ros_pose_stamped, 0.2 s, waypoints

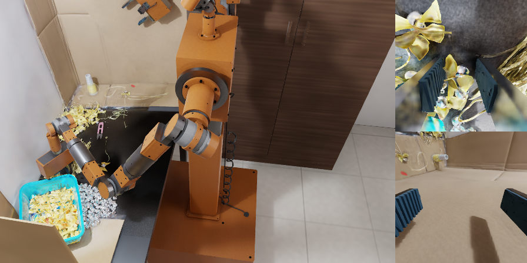R 376 -366 426, 78 -1 -63, 63 2 78, 88. L 570 226 4, 12 0 -99, -49 -87 -6, 33. Camera -106 989 1196, 10 -67 -74, -99 -14 0
right_pose: {position: {x: 0.3756, y: -0.3661, z: 0.4257}, orientation: {x: 0.634, y: 0.641, z: 0.298, w: 0.312}}
right_gripper: {position: 0.0880}
left_pose: {position: {x: 0.5698, y: 0.2258, z: 0.0039}, orientation: {x: -0.966, y: 0.252, z: -0.060, w: 0.015}}
left_gripper: {position: 0.0327}

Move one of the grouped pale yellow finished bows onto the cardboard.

right_pose: {position: {x: 0.3756, y: -0.3661, z: 0.4258}, orientation: {x: 0.634, y: 0.642, z: 0.298, w: 0.312}}
left_pose: {position: {x: 0.5699, y: 0.2258, z: 0.0037}, orientation: {x: -0.965, y: 0.256, z: -0.060, w: 0.015}}
left_gripper: {position: 0.0180}
